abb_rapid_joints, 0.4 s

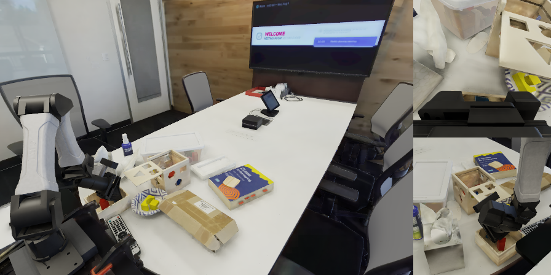R joints 55 136 46 27 38 40, 263 227 21, 71 -8 -70, 3 -99 14, 30. Camera -10 -493 640, 70 56 -45, 62 -79 -2
MoveAbsJ [54.6,135.9,45.5,26.7,38.1,40.3], vmax, fine, tool0;
g_MoveTo 29.7;

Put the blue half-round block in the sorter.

MoveAbsJ [55.3,130.7,44.3,21.4,38.5,41.2], vmax, fine, tool0;
g_MoveTo 10.0;
